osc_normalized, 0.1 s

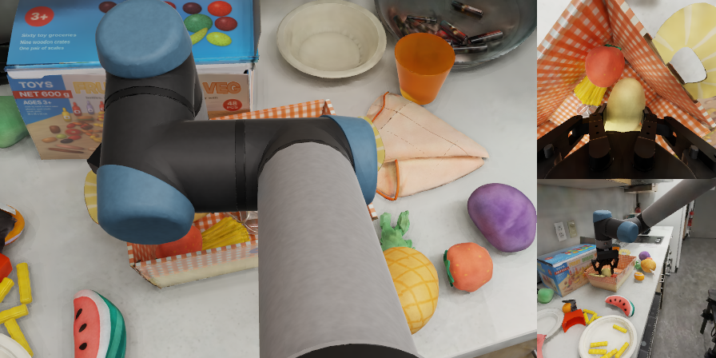R 635 -50 64, 12 -9 -99, 75 66 3, 48. Camera 154 1 775, 55 -16 -82, -29 -96 0

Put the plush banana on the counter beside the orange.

[-0.033, 0.004, 0.158, -0.011, 0.003, 0.000, 0.82]
